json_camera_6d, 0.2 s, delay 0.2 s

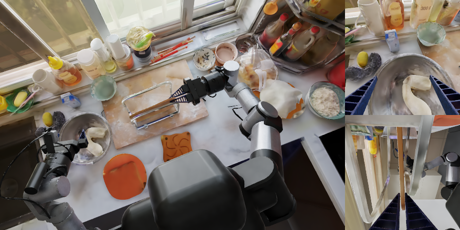R -5 -63 910, -92 38 -11, 39 91 -15, 12. L -424 76 910, -10 -62 78, 99 -15 1, 103. Camera 1065, 0 -24 -97
{"right": {"position": [-0.005, -0.063, 0.910], "rotation": [-0.038, 0.183, 0.982, 0.388, 0.909, -0.154], "gripper": 0.012}, "left": {"position": [-0.424, 0.076, 0.910], "rotation": [-0.108, -0.768, -0.632, 0.989, -0.150, 0.013], "gripper": 0.103}}

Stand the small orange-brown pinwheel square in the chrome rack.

{"right": {"position": [-0.002, -0.066, 0.905], "rotation": [-0.008, 0.175, 0.984, 0.387, 0.908, -0.158], "gripper": 0.011}, "left": {"position": [-0.424, 0.076, 0.910], "rotation": [-0.108, -0.768, -0.632, 0.989, -0.150, 0.013], "gripper": 0.103}}
